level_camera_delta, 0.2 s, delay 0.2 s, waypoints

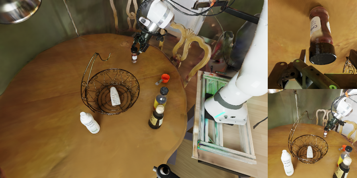R 8 619 718, -55 80 -23, 37 -2 -93, 81. Camera 732, 0 84 54, 100 0 0

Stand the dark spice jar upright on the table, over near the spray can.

R492508506502500499440
